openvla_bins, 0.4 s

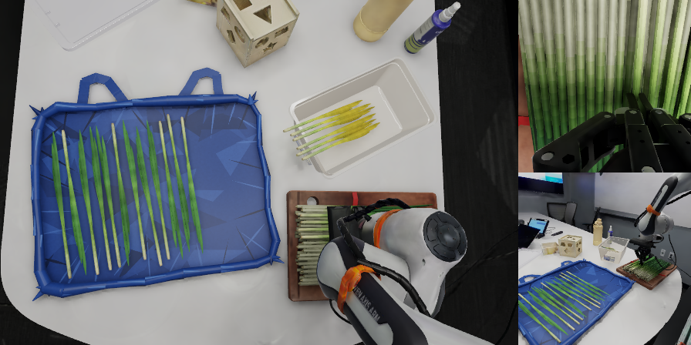R 205 150 812, -16 18 97, -2 -98 18, 6. Camera 853, 15 -17 -97

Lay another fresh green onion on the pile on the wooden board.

129 126 118 128 128 128 59
